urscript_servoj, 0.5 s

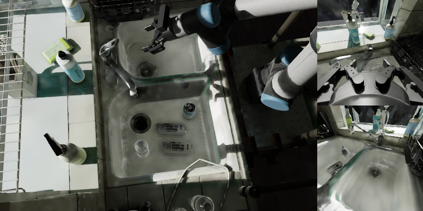R joints -212 -87 129 -180 -76 -12, 576 -138 439, 74 -19 -64, -25 -97 0, 85. Camera 596 414 1309, -4 -30 -95, -99 13 0
servoj([-3.7070, -1.5164, 2.2457, -3.1461, -1.3341, -0.2044])
rq_move(0)

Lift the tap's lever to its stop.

halt
